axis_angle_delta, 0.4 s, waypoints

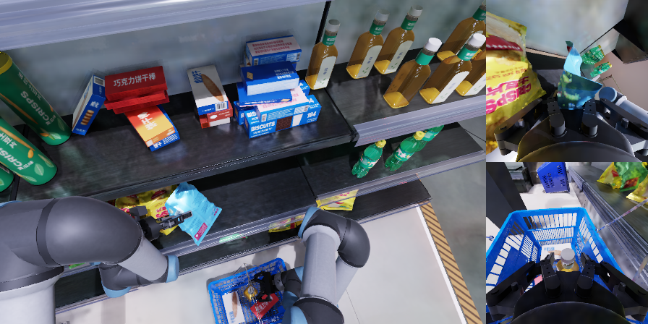R 298 -103 194, 8 77 -64, 99 -11 -1, 58. L 535 94 758, 30 -86 -42, -44 -51 73, 46. Camera 159 -6 1631, 51 -15 -85, -28 -96 0

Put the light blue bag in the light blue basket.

right position: -0.2 -4.2 11.9; rotation: -0.74 -0.67 -0.03 0.5; gripper: 5.8
left position: -0.1 0.5 0.9; rotation: -0.63 -0.71 0.31 0.2; gripper: 4.6
